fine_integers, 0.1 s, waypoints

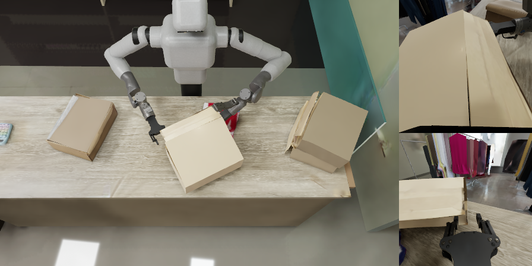R 441 -137 138, 88 46 -11, 47 -89 -1, 45. L 375 100 146, 39 -74 -55, -88 -47 0, 3. Camera 1143 53 1573, -46 0 -89, 0 100 0
44115,-13749,13839,-20653,-5031,-18461,4469,37533,9994,14591,20619,-12294,11107,299

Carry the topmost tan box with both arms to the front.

46345,-12747,17839,-20957,-5127,-18299,4519,37539,9916,14569,20633,-12261,11156,0
